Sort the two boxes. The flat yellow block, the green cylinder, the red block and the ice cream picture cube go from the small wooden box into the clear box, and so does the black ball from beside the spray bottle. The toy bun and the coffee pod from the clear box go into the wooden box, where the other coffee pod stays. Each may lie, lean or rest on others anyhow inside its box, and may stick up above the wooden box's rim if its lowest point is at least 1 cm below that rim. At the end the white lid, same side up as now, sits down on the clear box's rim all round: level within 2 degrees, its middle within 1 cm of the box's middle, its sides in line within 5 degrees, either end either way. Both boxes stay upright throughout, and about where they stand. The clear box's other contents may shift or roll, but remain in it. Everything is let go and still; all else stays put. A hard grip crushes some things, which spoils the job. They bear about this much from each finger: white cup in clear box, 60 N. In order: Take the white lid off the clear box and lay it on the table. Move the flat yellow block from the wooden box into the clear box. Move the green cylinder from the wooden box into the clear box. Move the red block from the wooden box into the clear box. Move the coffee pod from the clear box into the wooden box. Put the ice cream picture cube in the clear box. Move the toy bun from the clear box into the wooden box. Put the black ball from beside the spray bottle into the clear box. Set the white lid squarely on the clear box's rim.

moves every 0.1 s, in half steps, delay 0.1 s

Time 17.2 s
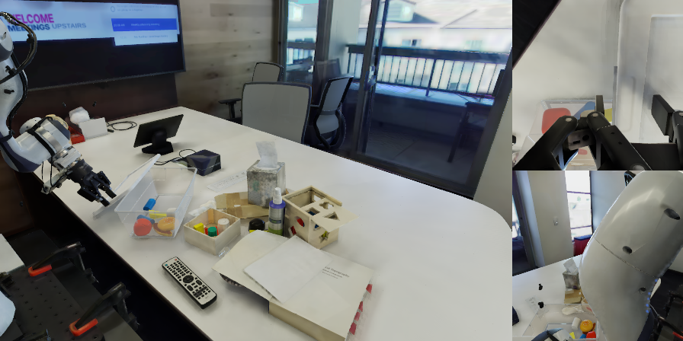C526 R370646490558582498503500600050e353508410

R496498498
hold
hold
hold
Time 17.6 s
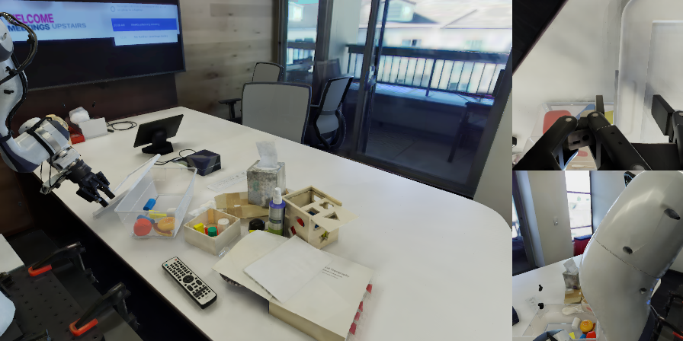C526 R369646490557582498503500600050e353508410

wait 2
R502498502500500500460
R502498502500500500460
R502500502500500500460
R500500502500500500464
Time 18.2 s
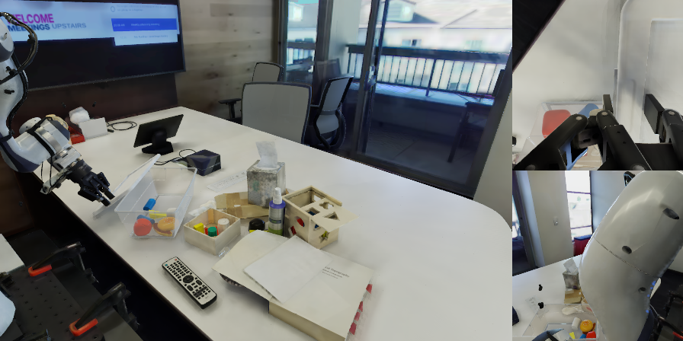C526 R370646490557582498503500600032e353508410

R500500500500500500473
R500500500500500500473
R490486498500500500473
R480472498
R466464494500500508490
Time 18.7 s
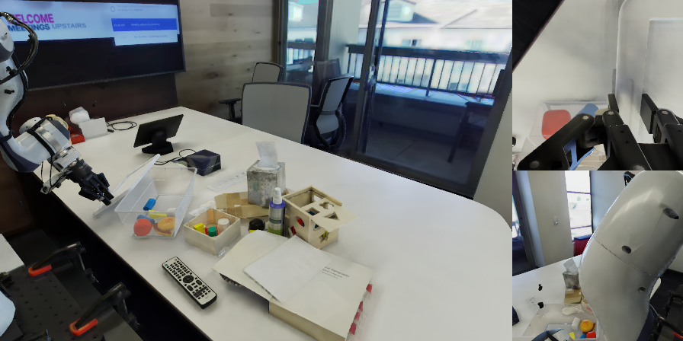C526 R369646490557582499503500600027e353508410

R456456492500500514490
R452464486498500528490
R452474478498502540490
R460494472496502550490
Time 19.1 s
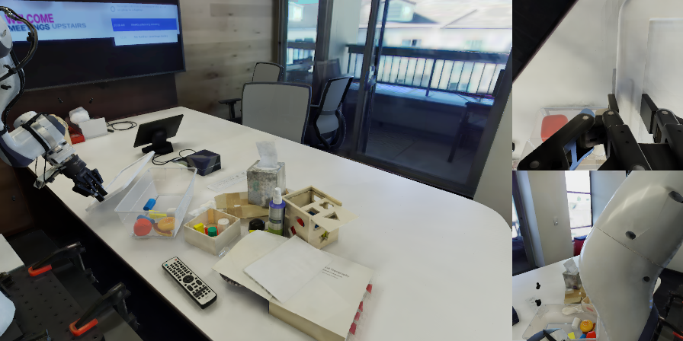C526 R362643492551586501502498600027e355505409

R470506470496502554490
R478522470498500556490
R480534470498500556490
R484544470498500554490
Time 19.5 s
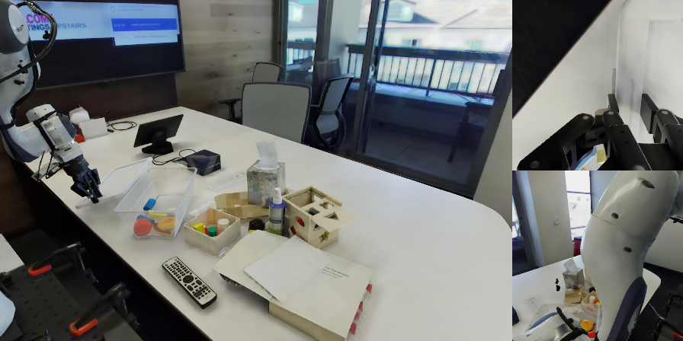C526 R358646491528596501502499600027e365502411

R488546474498500548490
R490538478498500536490
R490538482498500526490
R486536484498500518490
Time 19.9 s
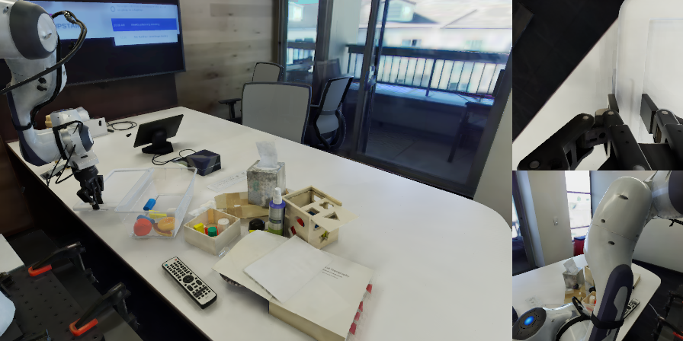C526 R358652490506600500503499600027e377503413

R484528484498500512490
R484528486498500508490
R488526490
R492526492
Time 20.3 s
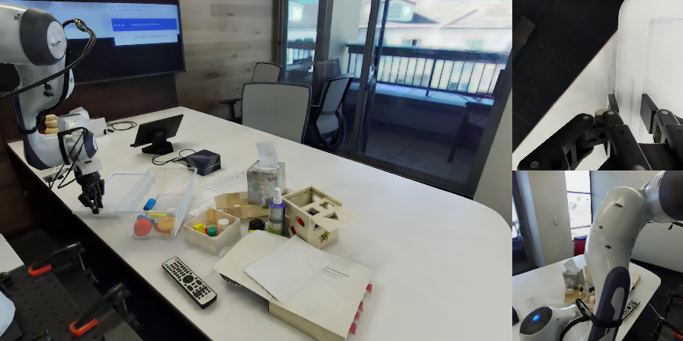C526 R357655489501600500503500600027e380505414

R494528494
R496530494
R496530496
R498526496
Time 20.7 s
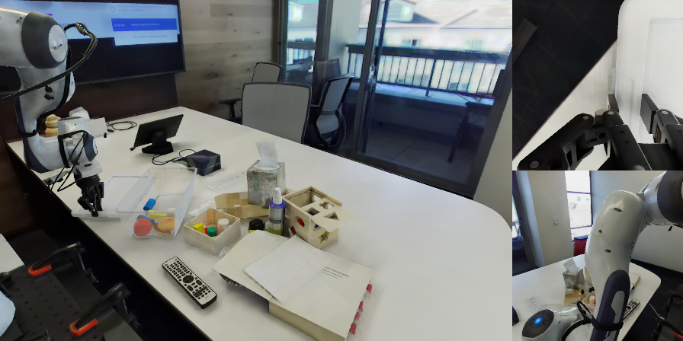C526 R356657488500600500503500600027e380507414

R498520498
R500514500
R500512500
R500510500
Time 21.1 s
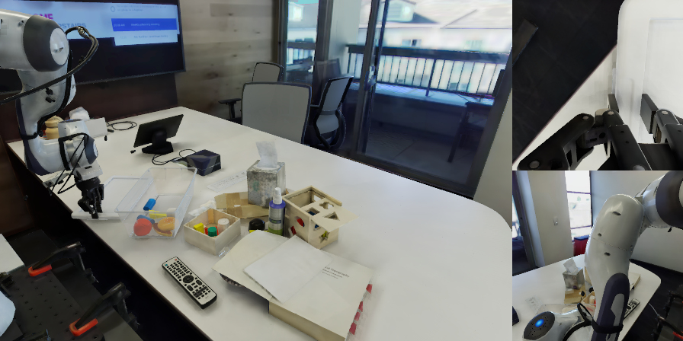C526 R356659487500600500503500600027e380508415

R500510498
R502510498
R502508496
R502506496
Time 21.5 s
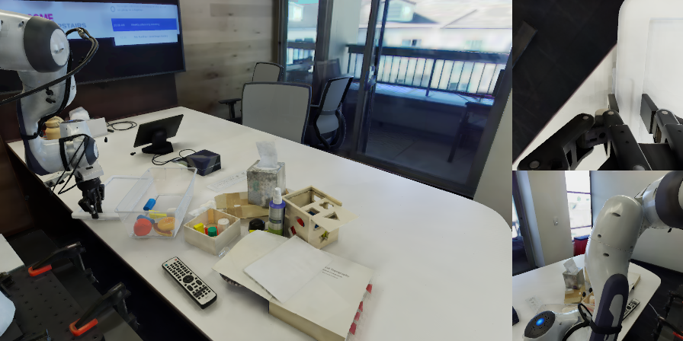C526 R356660488499600500503500600027e380508415

R500504496
R500502496
hold
hold
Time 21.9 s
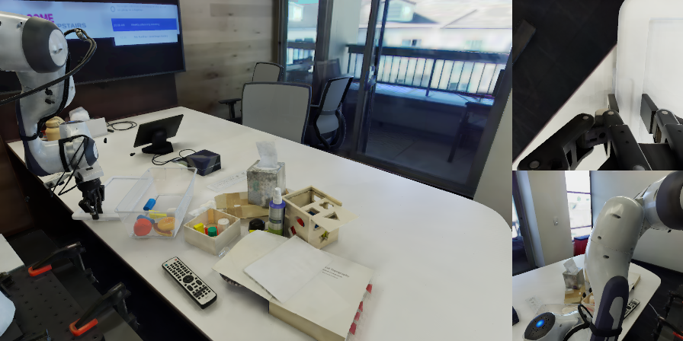C526 R356660488499600500503500600027e379509415

hold
hold
R500488494500500500514
R500476490500500500513
R502440488500496500513
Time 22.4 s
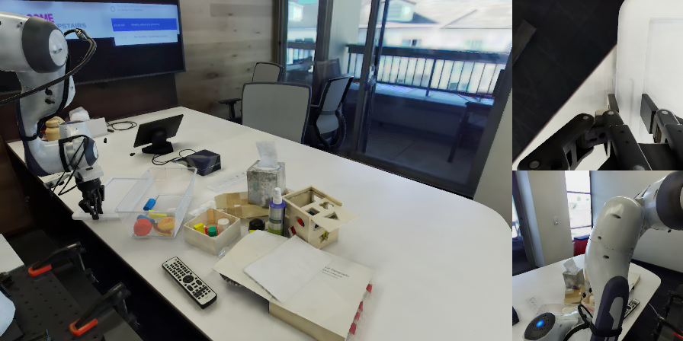C526 R356660488499600500502500600031e379508415

R502404486500492500506
R512362482498484500500
R520334474498478500500
R522362468496484500500
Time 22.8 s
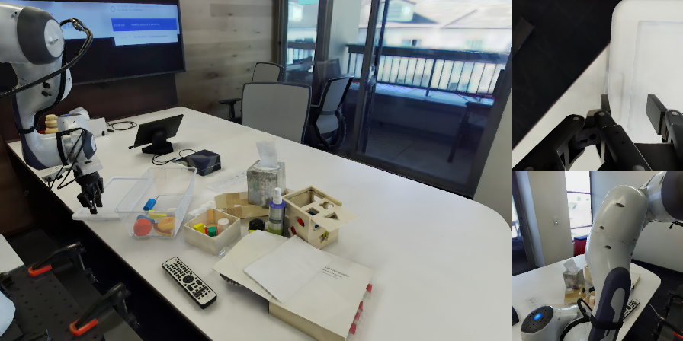C526 R356652489499600502498498600041e379503413

R552374456494480500500
R578386446494476500500
R596412442494476500500
R604428442494478500500
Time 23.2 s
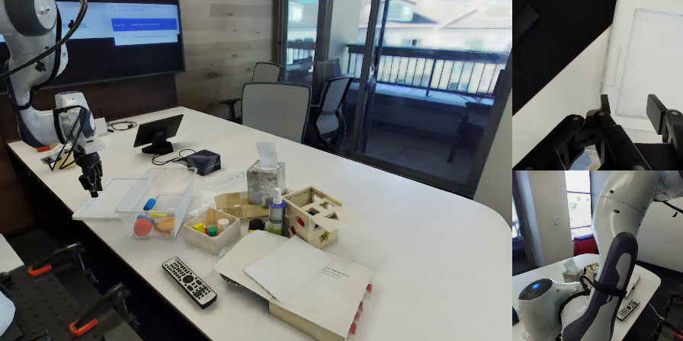C526 R362636488500600502488498599041e383490407

R600444440494480500500
R594458440494482500500
R590464442496482500500
R590466444496482500500
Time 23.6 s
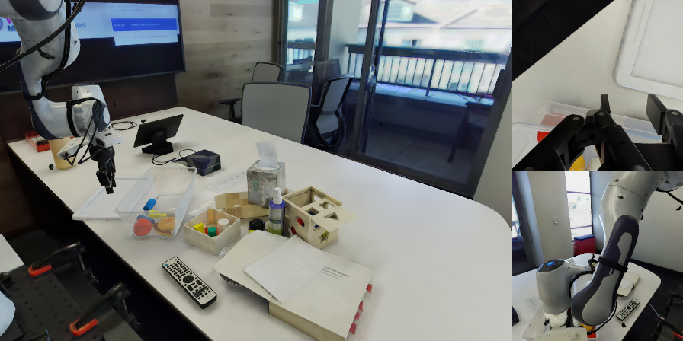C526 R378631483500600500479500598041e391484402

R562468456498486500500
R562468458500486500500
R566470458500486500500
R578470456500484500500
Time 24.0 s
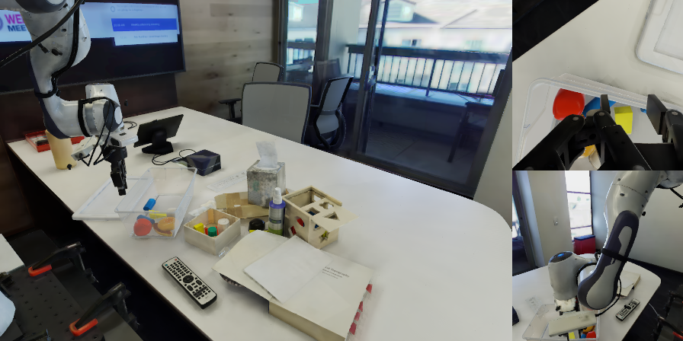C526 R389630479500600498473502596041e396482399

R562470464502488500500
R566470464502486500500
R568470462502484500500
R578470458502482500500
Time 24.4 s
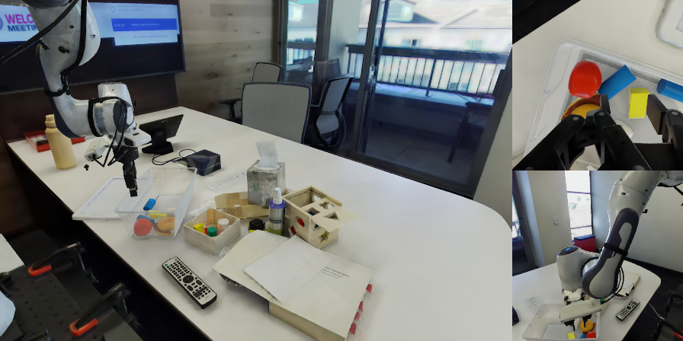C526 R400629475500600497468503595041e401480396

R560472466504486498500
R564472464504486498500
R568472462504484498500
R580470460502482498500
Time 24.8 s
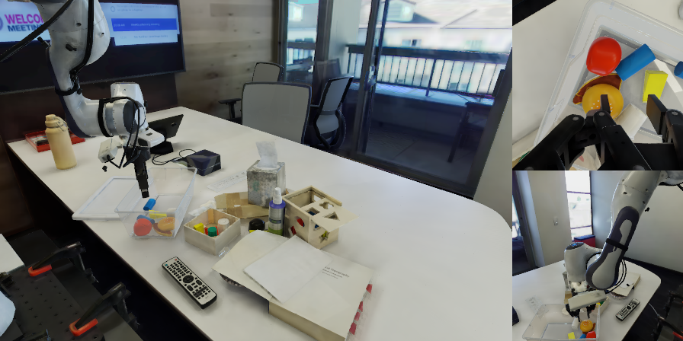C526 R410628472500600497463503593041e405479394

R564472466502486498500
R568472464502486498500
R570472462502484498500
R580472460502482498500
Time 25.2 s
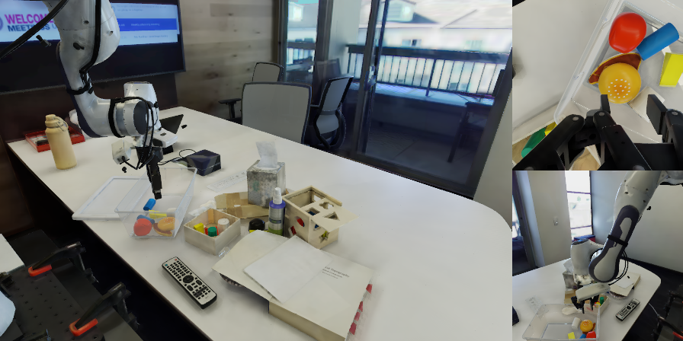C526 R422627468500600497457503590041e409478391

R560472466502486498500
R566472466502486498500
R568474466502484498500
R578474462502482498500
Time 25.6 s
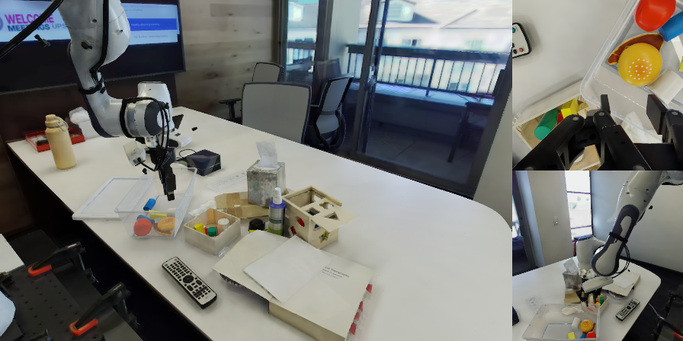C526 R433627464500600498452502588041e414478388

R562474470502486498500
R566484472502486498500
R570494474500482498500
R576502476500480496500
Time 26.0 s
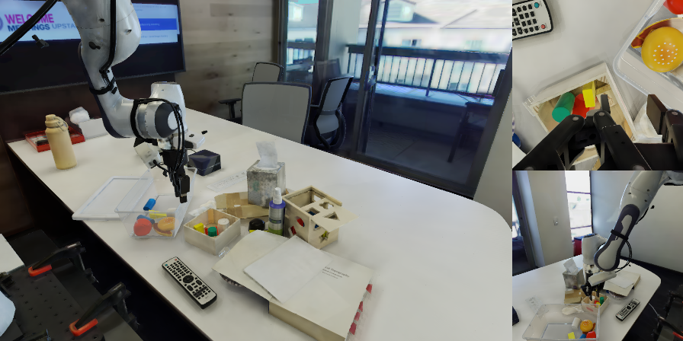C526 R443626460500600498447502585041e418478385

R562504484500484496500
R550522488500484496500
R538534494500484498500
R532540498502484498500
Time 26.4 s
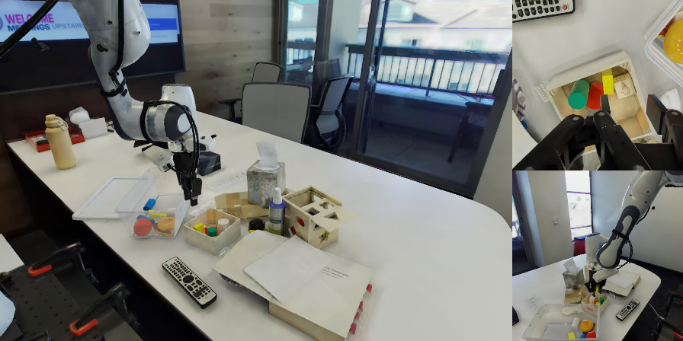C526 R451628457501600497441503581041e421479383

R532540500502486498500
R530534500502488496500
R526522502502490496500
R522516502502492496500
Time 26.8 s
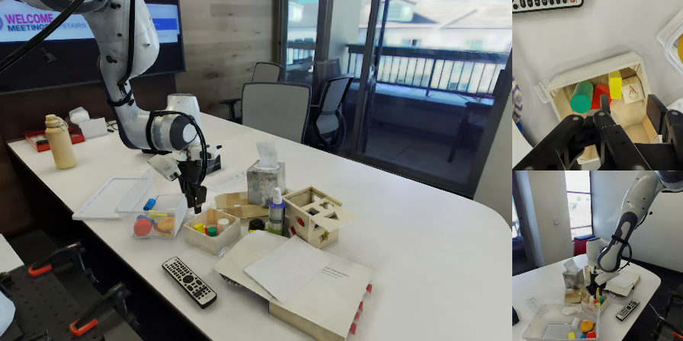C526 R452633456500600497438503578041e424483385

R518512502504492496500
R516512502504494496500
R514514500502494496500
R512516498502494496500
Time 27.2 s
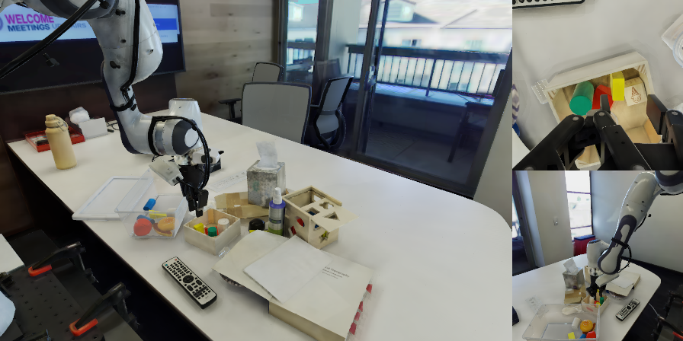C526 R453637456500600497436502577041e425485386

R512512500502494496500
R514506502502494496500
R514500504502496494500
R514496506502496494500
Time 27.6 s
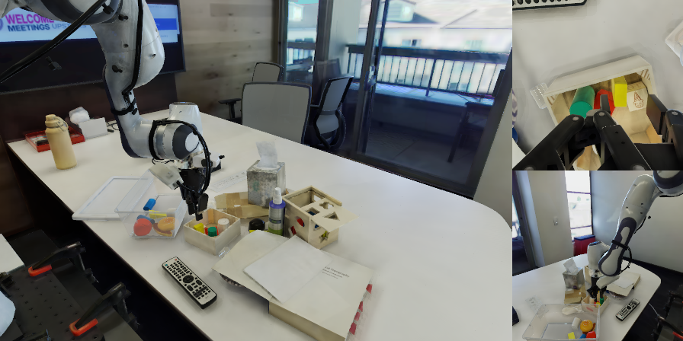C526 R453639455500600497436502577041e426486387

R514496504502496494500
R514496504502496494500
R510496502
R506496502
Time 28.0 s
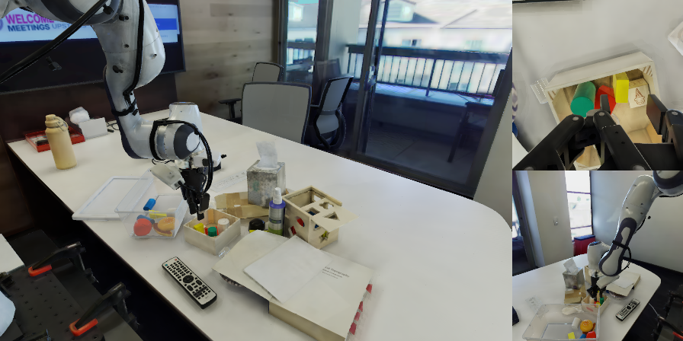C526 R454639455501600498434503575041e426486387

hold
hold
hold
hold
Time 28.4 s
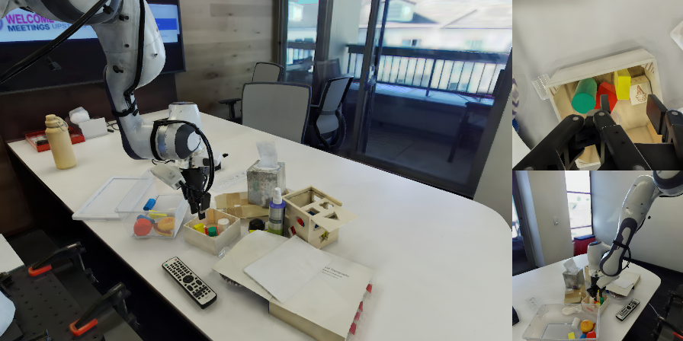C526 R455639456502600498434503575041e426486387

hold
hold
R500508500500498502490
R500516500502496502490
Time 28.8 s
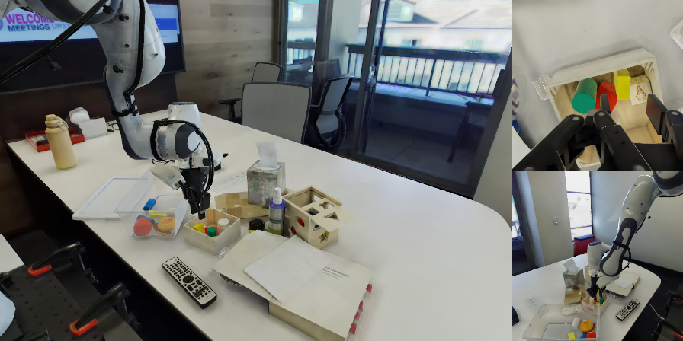C526 R455639456502600498435503576041e426486387

R500524500502496502493
R502532500
R502538498
R504540500
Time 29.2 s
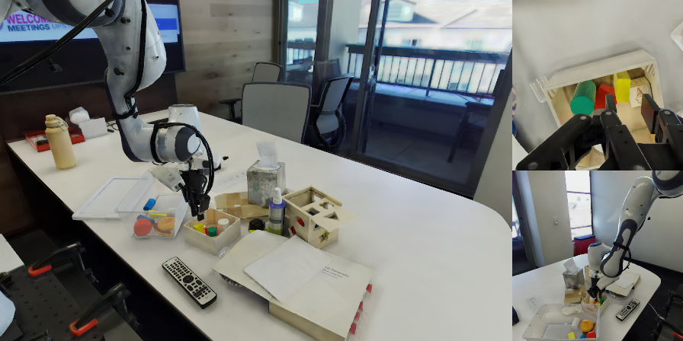C526 R455641455502600498434503575031e427488387

R504540502
R504538504
R504530506
R504528506
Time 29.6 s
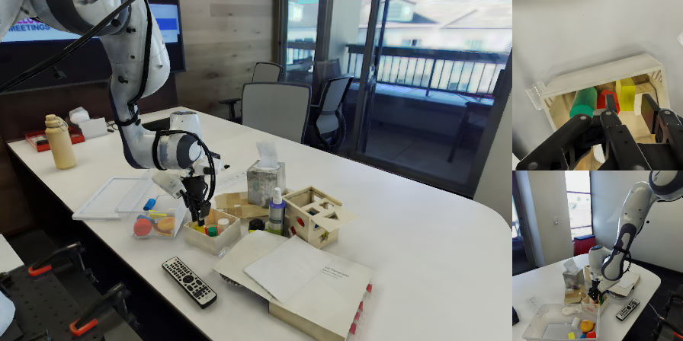C526 R455645455502600499434502575031e428491389

R504526504
R504524504
R502526502
R502528502
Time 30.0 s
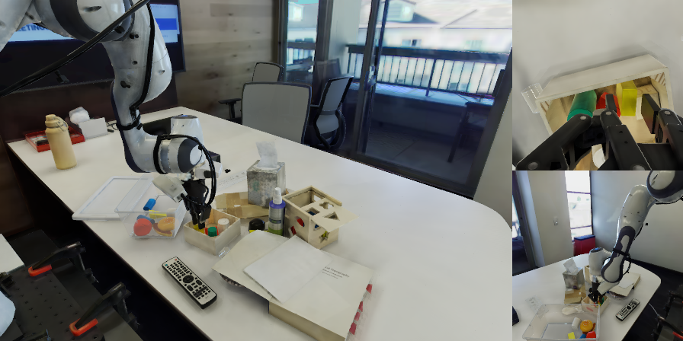C526 R455648455502600499434502575031e429493390

R502528502
R502522502
R502516502
R502510504
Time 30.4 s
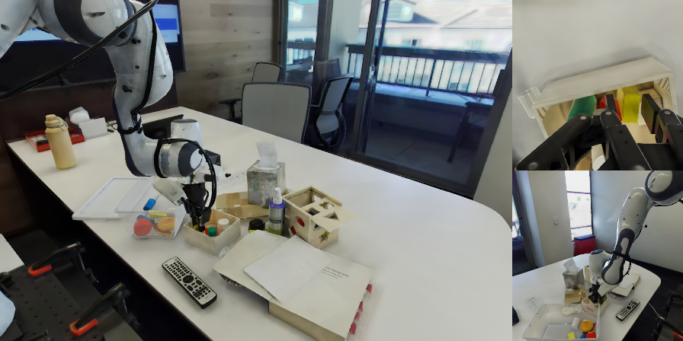C526 R455650455501600499434502575031e429494391

R504508504
R504506502
R502508502
R502508500
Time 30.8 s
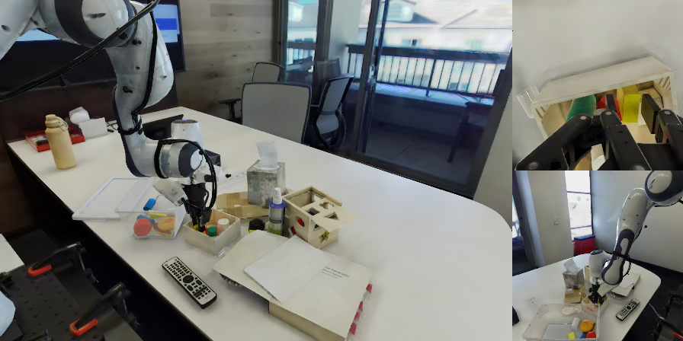C526 R455651455502600499434502575031e429495391

R500506502
hold
hold
hold
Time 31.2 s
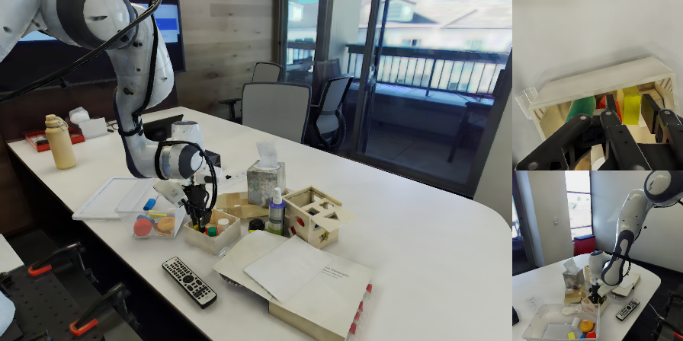C526 R455652455502600499434502575031e429496391

hold
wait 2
R500498498500498500470
R500498498500498500470
R500498498500498500474
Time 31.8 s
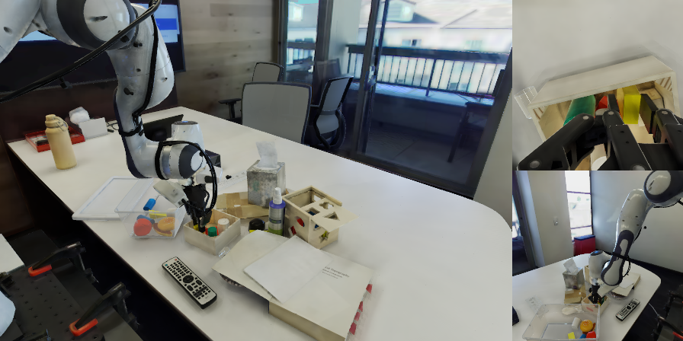C526 R455652455502600499433502575022e429496391

R500498498500498500484
R500498498500498500486
R500498498500498500486
R500498498500500500486
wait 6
R494476496
R492452494
R490410492
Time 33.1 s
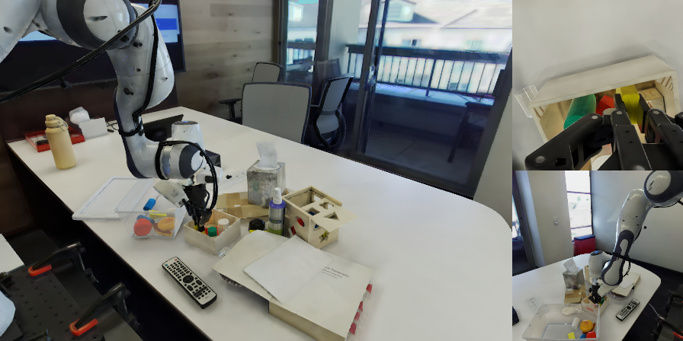C526 R455651455502600499433502574015e429495391

R488372490
R482344494
R478328496
R466340522494500504490
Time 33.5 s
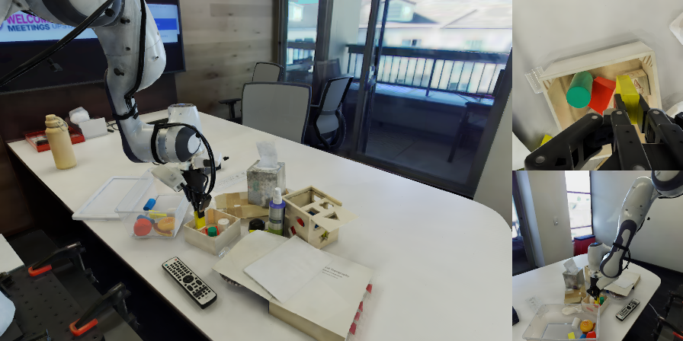C526 R456637458504600501433502574015e425486387

R452358546494500504490
R442406564496500504490
R442446572496502506490
R446476578494504506490
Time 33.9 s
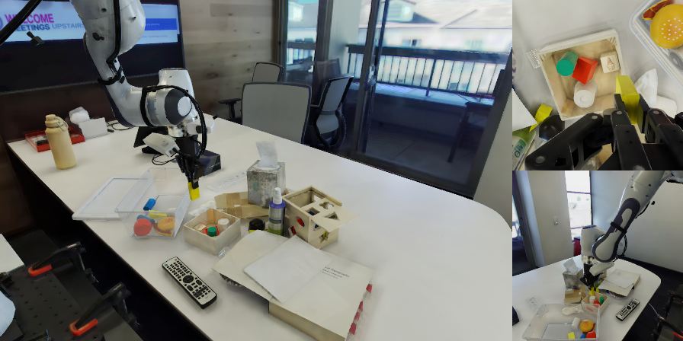C526 R451617466505600502432502573015e418476382

R460494562494506506490
R462504570494508506490
R462510578496508506490
R458514588496510506490
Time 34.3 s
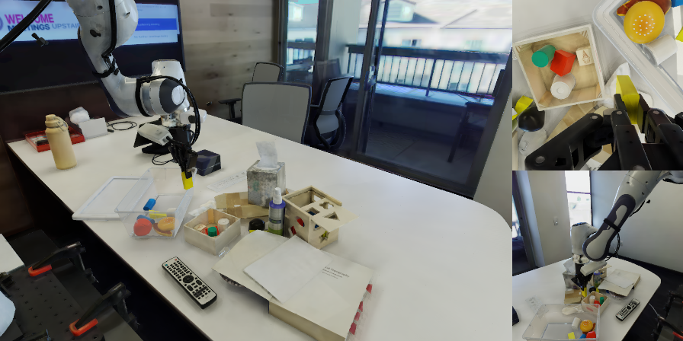C526 R445613474505600501430503572015e415476385

R464514572496510506490
R462514576496510506490
R462512580496508506490
R460512590494508504490
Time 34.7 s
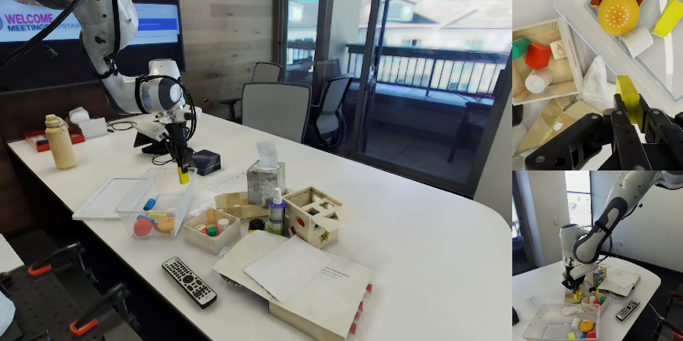C526 R439614486505600502430502572015e414481391

R466512572494508504490
R464516576494510504490
R464520580496510504490
R464522588496510504490
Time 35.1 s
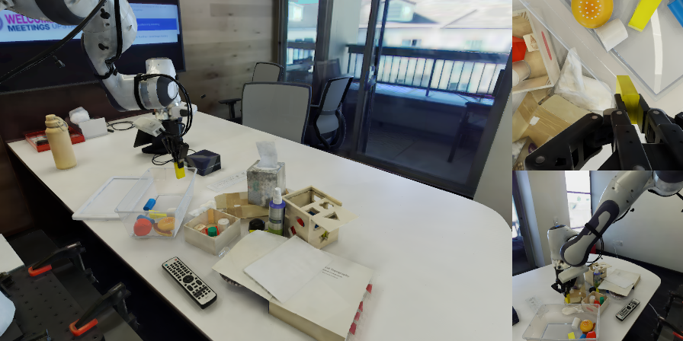C526 R433614497505600502430502572015e412486397

R472520572496510504490
R472536572494510504490
R474550572494510504490
R476554568496510504490
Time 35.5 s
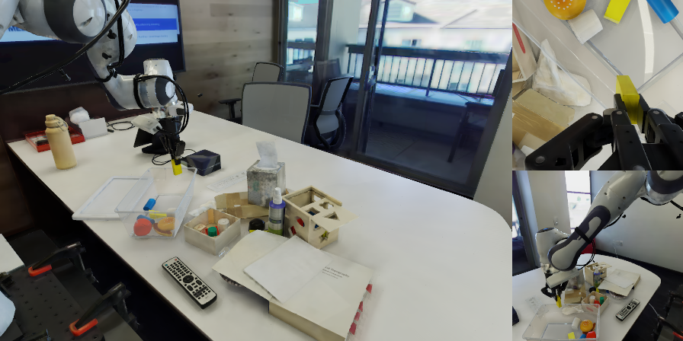C526 R428617507505600502430502572015e410494402

R478572562496510504490
R482586554496510504490
R490570538496510504490
R494580528496510504490
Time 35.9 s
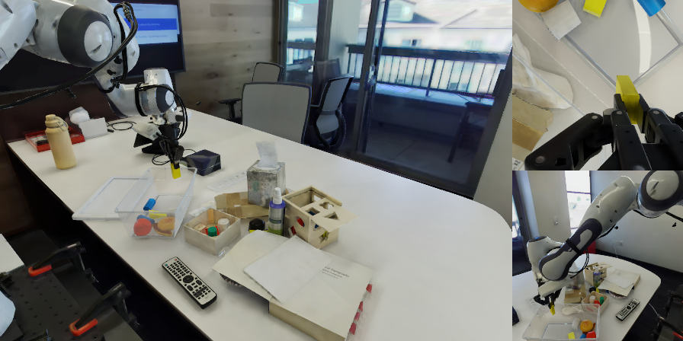C526 R425625515505600502430502572015e408504408

R498582520496510502490
R500566516496508502490
R500568512498508502490
R500562512498508502490
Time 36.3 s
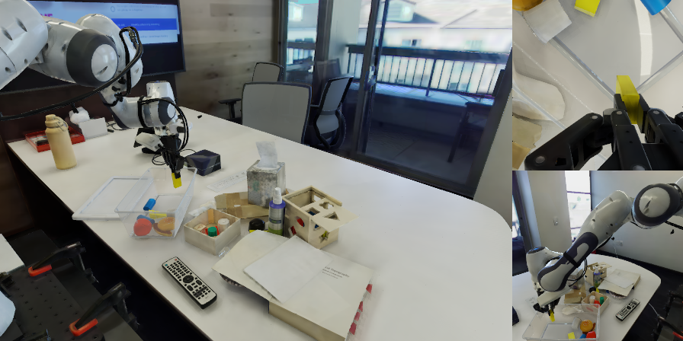C526 R424636516505600501431503572015e407513411

R502556512500508502490
R502550512500508502490
R502546512500508502490
R502540512502508502490
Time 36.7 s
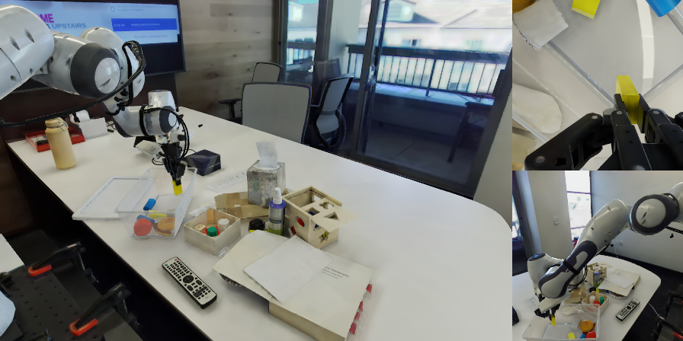C526 R424642516505600500431503572015e407519413

R500532512502508502490
R500530510502506502490
R500528508500506502490
R500528508500506500490
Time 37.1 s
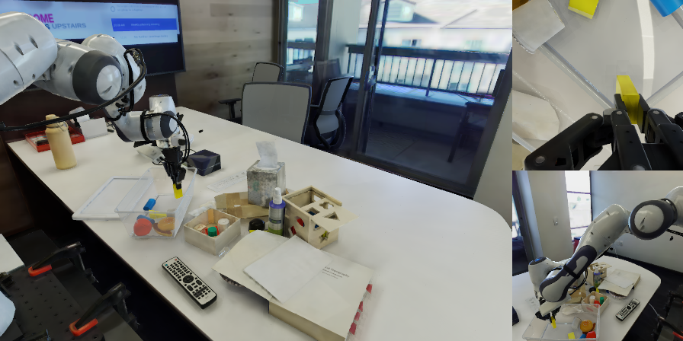C526 R424646516504600500431503572015e407522413

R500528508500506500490
R500526508502506502490
R500520508502506502490
R502516508502508502490
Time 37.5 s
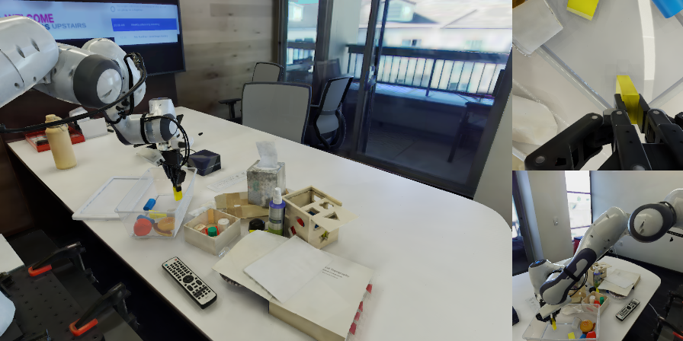C526 R424649516505600500431503572015e407524414

R504512508500508502490
R504510508500508502490
R502510508500508502490
R500510506500506502490
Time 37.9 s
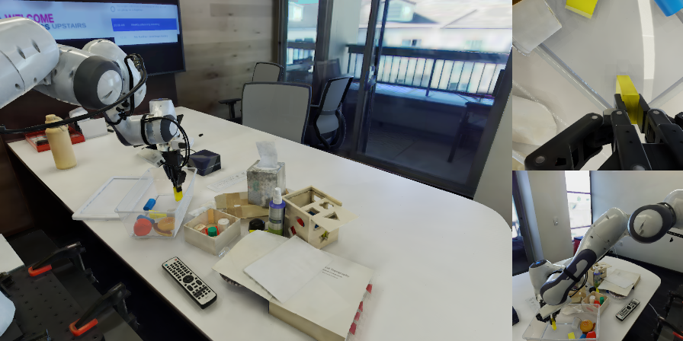C526 R424649516505600500431503572015e407524414

R500510504500506502490
R498508502
R498504500
hold
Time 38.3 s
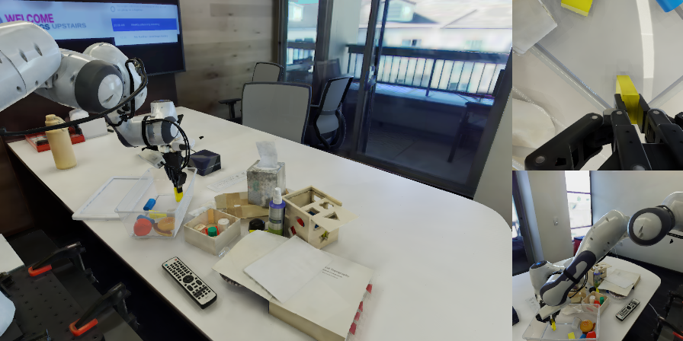C526 R424651517504600501432502574015e407526414

hold
R500496496
R500496496
R500498494
R500498496
R500496496
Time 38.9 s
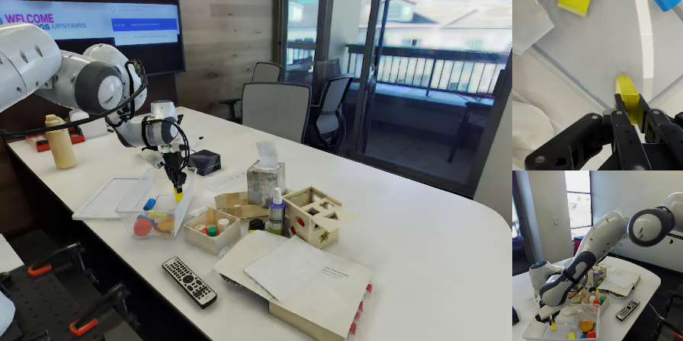C526 R424651517504600501433502574015e406527414

R500496498
R500496498
R500482494500500500525
R498468490500500500525
R498430488498498500524
